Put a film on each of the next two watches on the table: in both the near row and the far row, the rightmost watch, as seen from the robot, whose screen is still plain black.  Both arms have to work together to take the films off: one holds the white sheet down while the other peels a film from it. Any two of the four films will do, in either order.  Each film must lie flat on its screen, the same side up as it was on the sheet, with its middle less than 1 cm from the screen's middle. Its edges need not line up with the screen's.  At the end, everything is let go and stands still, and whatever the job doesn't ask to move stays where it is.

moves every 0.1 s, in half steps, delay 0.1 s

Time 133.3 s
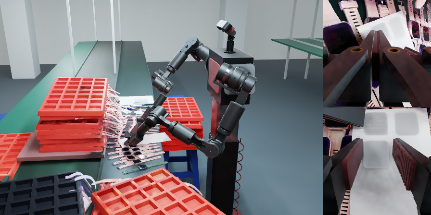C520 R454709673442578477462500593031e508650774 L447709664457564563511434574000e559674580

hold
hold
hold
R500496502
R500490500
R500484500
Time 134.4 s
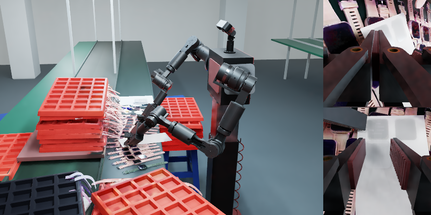C520 R456703674443579477463500593031e506648773 L447709664457564563511434574000e559674580

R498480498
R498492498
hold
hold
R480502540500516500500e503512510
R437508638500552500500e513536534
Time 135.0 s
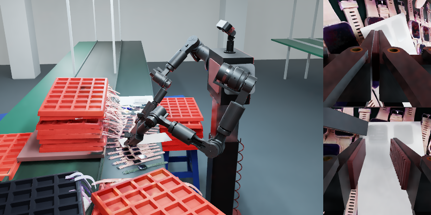C520 R452700680440578482472501596031e506649775 L447709664457564563511434574000e559674580

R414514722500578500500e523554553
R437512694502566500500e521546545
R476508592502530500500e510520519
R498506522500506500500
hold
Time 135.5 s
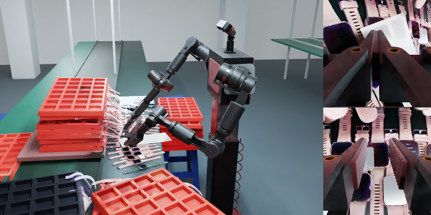C520 R442703711438579505508500600027e508655781 L447709664457564563511434574000e559674580

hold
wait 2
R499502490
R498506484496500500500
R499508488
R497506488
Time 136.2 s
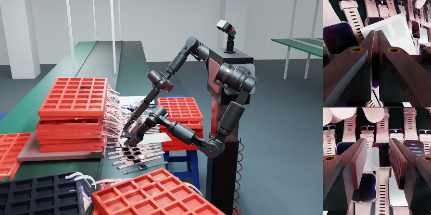C520 R441704709438579504508501600027e509655781 L447709664457564563511434574000e559674580

R497506488498500500500
R497508488
R499504492
R499504494498500500500
R497506492496500502500
